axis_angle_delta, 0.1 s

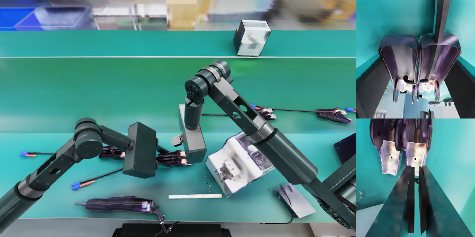R 440 -70 57, -1 0 -100, 99 17 0, 3. L 418 11 17, 4 -57 -82, 100 8 -1, 46. Camera 224 -40 552, 57 1 -82, 1 -100 0

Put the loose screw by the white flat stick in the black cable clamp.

right position: -0.2 0.5 -1.2; rotation: -0.92 0.01 0.38 0.2; gripper: 0.0
left position: 0.0 0.0 0.0; rotation: 0.08 0.73 0.67 0.1; gripper: 4.0
